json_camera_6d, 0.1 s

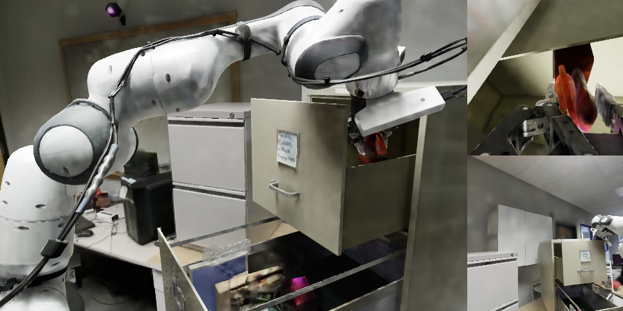R 307 -28 687, 32 62 71, -94 32 15, 45. Camera 795, -3 -97 -23
{"arm": {"position": [0.307, -0.028, 0.687], "rotation": [0.135, 0.718, -0.683, -0.936, 0.318, 0.149], "gripper": 0.045}}

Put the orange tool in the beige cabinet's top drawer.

{"arm": {"position": [0.307, -0.037, 0.696], "rotation": [0.164, 0.740, -0.652, -0.935, 0.327, 0.135], "gripper": 0.006}}
